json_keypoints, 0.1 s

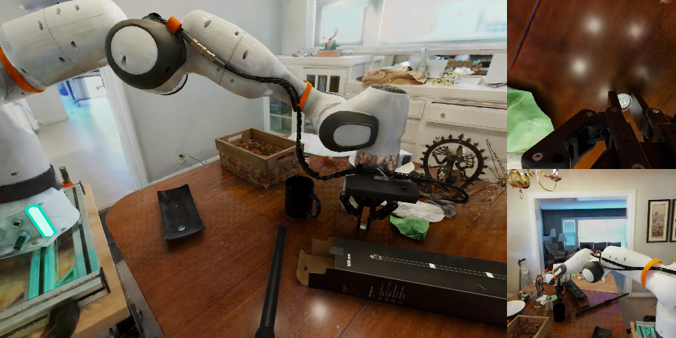R 650 -430 13, 0 0 -100, -55 84 0, 18. Camera 134 -689 454, 51 73 -46, 80 -59 -6
{"arm": {"points": [649.5, -430.1, 132.8, 660.3, -445.8, 12.8, 639.7, -414.3, 12.8]}}

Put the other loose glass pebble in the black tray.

{"arm": {"points": [647.2, -427.6, 154.3, 651.9, -434.9, 34.2, 640.9, -418.2, 34.4]}}
